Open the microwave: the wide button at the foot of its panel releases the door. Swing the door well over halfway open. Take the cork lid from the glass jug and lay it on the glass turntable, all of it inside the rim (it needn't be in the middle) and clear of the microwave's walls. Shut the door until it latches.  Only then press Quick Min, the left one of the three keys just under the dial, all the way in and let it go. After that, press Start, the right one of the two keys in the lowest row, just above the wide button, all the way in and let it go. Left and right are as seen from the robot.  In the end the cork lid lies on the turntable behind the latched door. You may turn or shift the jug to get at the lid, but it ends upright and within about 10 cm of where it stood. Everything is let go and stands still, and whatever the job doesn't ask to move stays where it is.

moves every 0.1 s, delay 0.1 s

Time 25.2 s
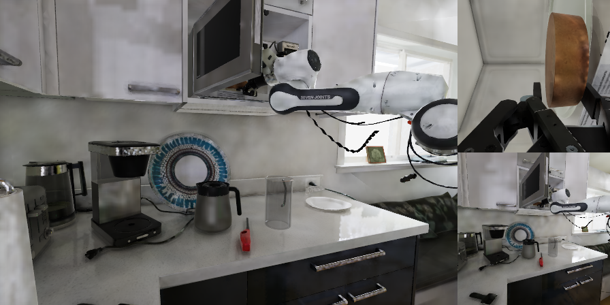C505 R510441489436504577502600497052e623492370

R512508490
R515507486
R518506484501499500500
R525506486502499501500
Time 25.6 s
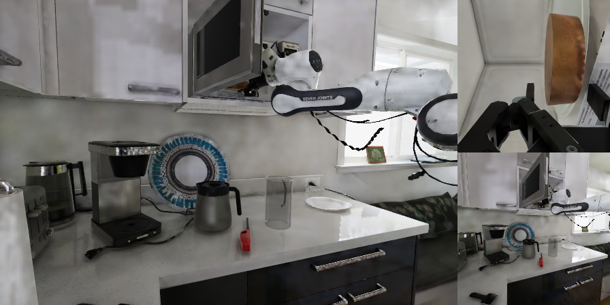C505 R511442487436503577501600497061e625489368

R530507489503499502500
R533508493504500503500
R534509494504500503500
R525509494502500502460
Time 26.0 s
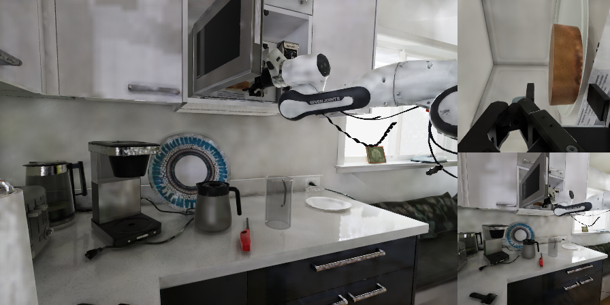C505 R518441486436497577498600502061e629484365

R516509493501499501460
R507507492500498500460
R503506493499498500460
R498499499500498501462
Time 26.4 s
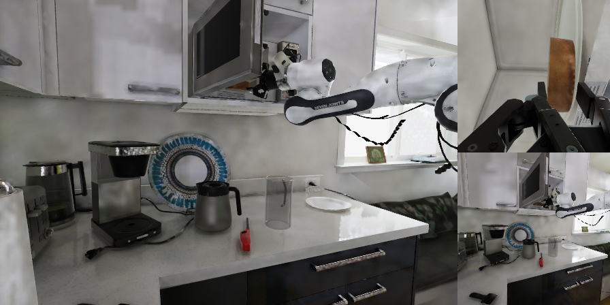C505 R521442487437495577497600504034e631482363

R495493505501499501471
R492493511501499501481
R489495517502500500491
R487498520
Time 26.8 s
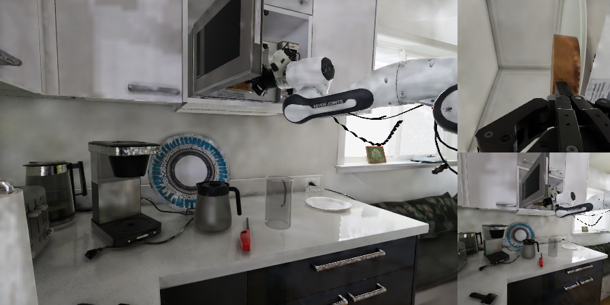C505 R520440487437495577496600503000e630484365

R487500522
R488499522
R491497521
R492499520
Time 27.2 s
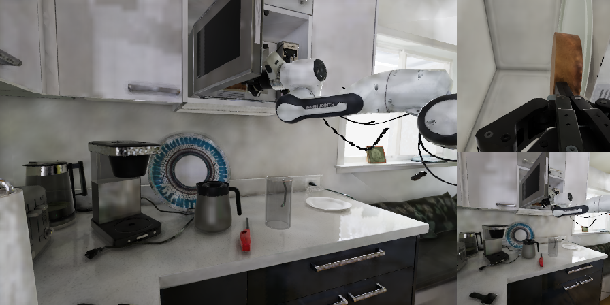C505 R516441491437495577497600504000e626490370

R492501519
R493504516500499501500
R494506513
R495504509
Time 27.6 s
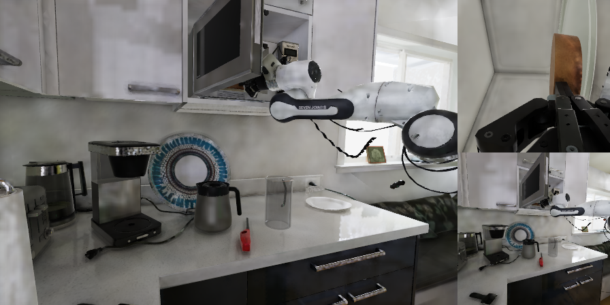C505 R514441495437495578497600504000e622498375

R497501506
R496502505
R495505505499498500500
R495505504
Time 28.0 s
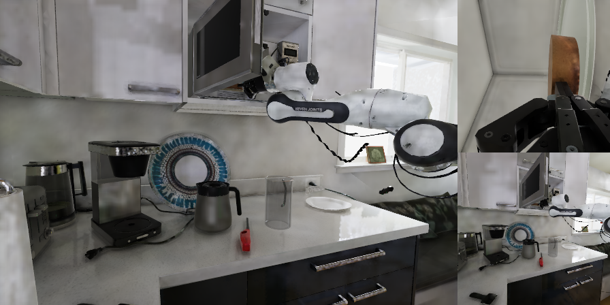C505 R513442497437495578497600504000e619503377

R496505503
R503503497e513482496
R508502491499498499500
R518499480497499497500
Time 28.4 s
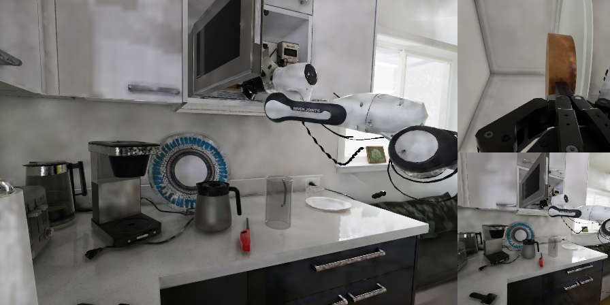C505 R512443497437495577496600503000e617505377

R527499470495499495500
R539499457492499492500
R548505447489500489500
R541525447487500487500
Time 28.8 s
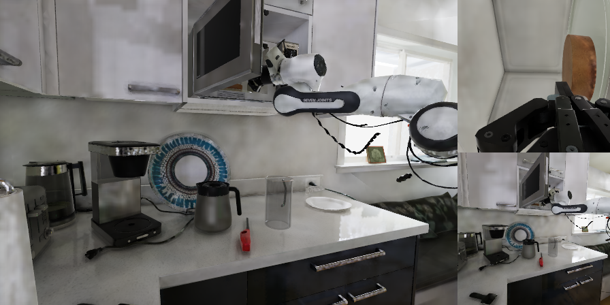C505 R520431491437493577494600504000e626492371

R527554451485499485500
R509574466486498485500
R502569478490498488500
R504545487494499492500
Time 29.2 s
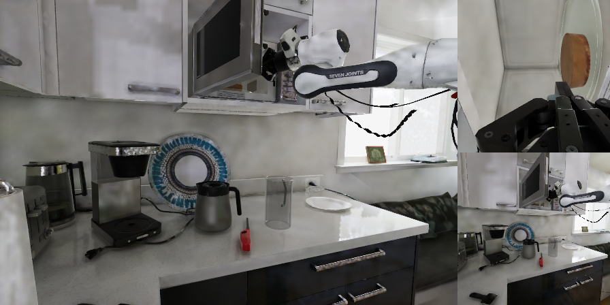C505 R528432480437505577501600495000e639476358

R506525490498499496500
R507513491
R506508491
R504509492
